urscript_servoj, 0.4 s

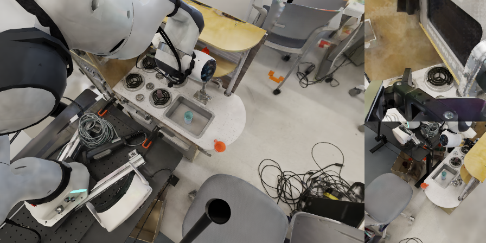R joints -32 30 21 -116 67 121 45, 618 66 324, 25 86 -44, 96 -29 -2, 87. Camera 224 -361 888, 30 23 -92, 60 -80 0
servoj([-0.5585, 0.5314, 0.3648, -2.0160, 1.1702, 2.1068, 0.7771])
rq_move(1)

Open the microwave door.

servoj([-0.5678, 0.2710, 0.4247, -2.3987, 1.5552, 2.2731, 0.5900])
